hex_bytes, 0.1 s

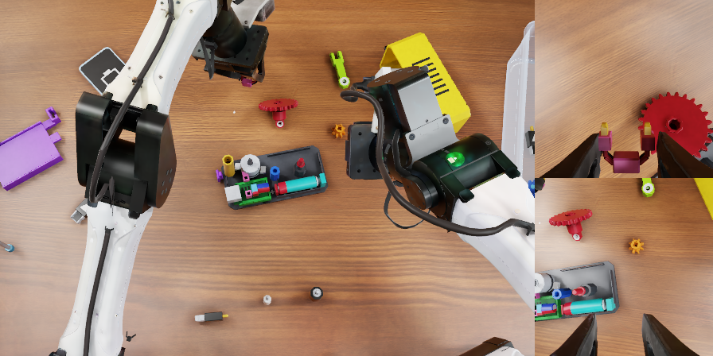R 139 747 297, -20 85 49, 98 18 8, 27. L -18 841 449, 31 95 -4, 89 -31 -34, 32. Camera 906, 1 95 31, 100 -1 0

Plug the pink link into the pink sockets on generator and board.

80877F81D7F782B86FBA27C980E8087C37CA790FFF
